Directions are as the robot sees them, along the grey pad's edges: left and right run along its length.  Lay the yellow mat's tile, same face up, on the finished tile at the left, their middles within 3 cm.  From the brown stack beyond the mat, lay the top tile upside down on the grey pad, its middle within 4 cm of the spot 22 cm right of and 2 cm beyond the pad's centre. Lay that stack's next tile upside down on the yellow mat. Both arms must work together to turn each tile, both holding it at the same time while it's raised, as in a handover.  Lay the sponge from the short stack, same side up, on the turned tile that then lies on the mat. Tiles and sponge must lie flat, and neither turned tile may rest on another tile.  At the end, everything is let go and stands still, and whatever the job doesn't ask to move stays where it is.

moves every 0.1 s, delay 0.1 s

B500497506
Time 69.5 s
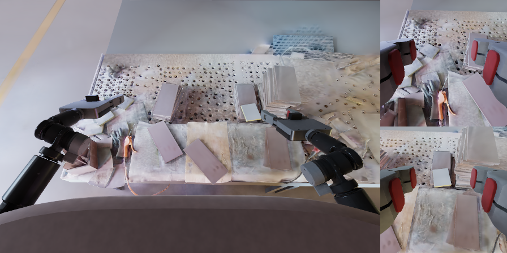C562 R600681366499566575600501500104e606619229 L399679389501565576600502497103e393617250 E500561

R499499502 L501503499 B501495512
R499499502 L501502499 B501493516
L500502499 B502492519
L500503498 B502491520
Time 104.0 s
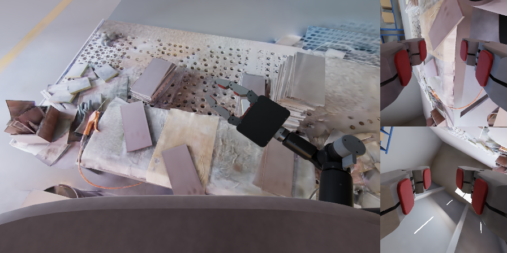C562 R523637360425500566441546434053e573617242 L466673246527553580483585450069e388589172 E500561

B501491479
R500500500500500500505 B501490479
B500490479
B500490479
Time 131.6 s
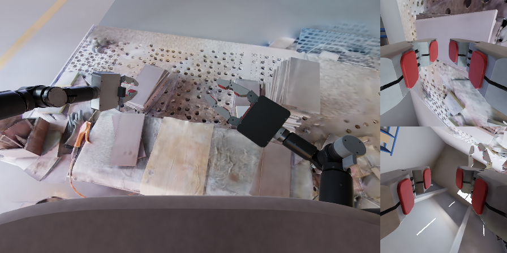C561 R520633362425500566442547434051e571614244 L428678403525569567474572436030e373576290 E500561

L499518509
R500500500500500500508 L499517500
L500515494
L499512494
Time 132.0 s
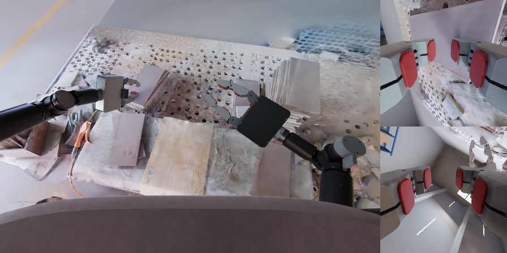C561 R520633362425500566442547434050e571614244 L428684406525569568474572436033e379587286 E500561

L498507492
R500500500500500500507 L496503489
L494501486
L495501484
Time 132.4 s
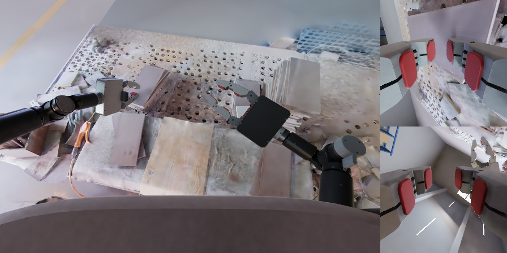C561 R520633362425500566442547434044e571614244 L427685402525568569476573436031e376586285 E500561

R500500500500500500508 L492501485
L493500486
L495499491
L496500494
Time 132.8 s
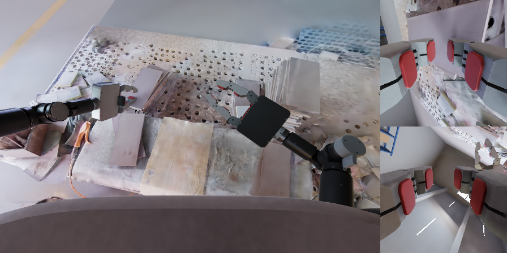C561 R520633362425500566442547434047e571614244 L425685397525568569476573436032e370580286 E500561

R500500500500500500506 L498492498
L499485500
L497485498500500500529
R500500500500500500507 L497490492500501500533
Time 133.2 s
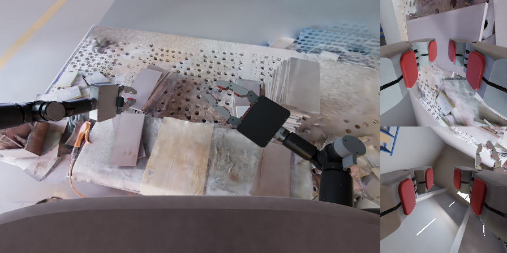C561 R520633362425500566442547434048e571614244 L425683394526569567475572435042e368573289 E500561

L491492480500500500509
L487494469
L489497469
R500500500500500500508 L488497476
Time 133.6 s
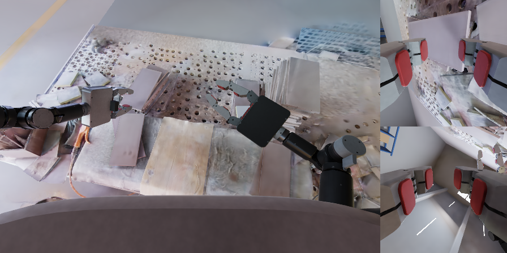C561 R520633362425500566442547434050e571614244 L422679385526569567475572435064e364563290 E500561

L494499488
L499501496
R500501500500500500507
hold
